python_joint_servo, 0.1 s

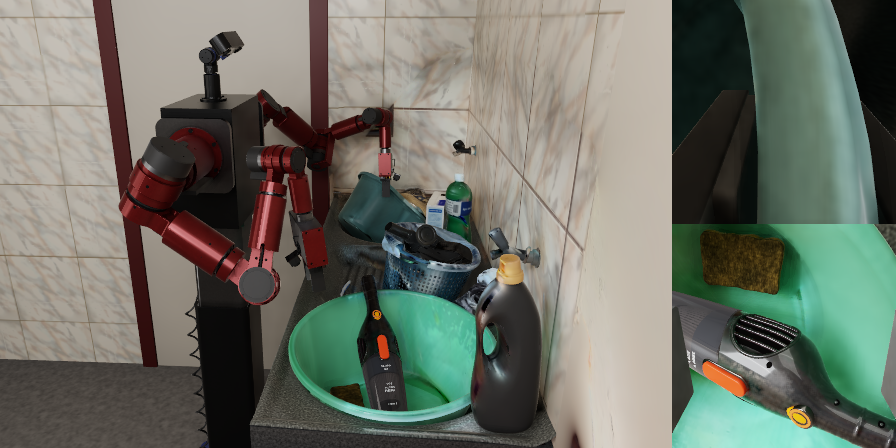R joints 148 -84 64 115 55 -149 43, 327 -382 249, 14 3 -99, -36 93 -2, 54. L joints -130 -56 119 -91 -59 103 -28, 471 475 194, 5 -24 -97, -4 -97 24, 13. Camera 490 -1494 791, -10 93 -34, 99 10 0
right.servo_j([2.590, -1.465, 1.119, 2.009, 0.961, -2.600, 0.747])
right.gripper.move(0.054)
left.servo_j([-2.271, -0.977, 2.072, -1.596, -1.030, 1.792, -0.487])
left.gripper.move(0.013)

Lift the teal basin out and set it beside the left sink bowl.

left.servo_j([-2.282, -0.949, 2.032, -1.694, -1.107, 1.848, -0.506])
left.gripper.move(0.000)
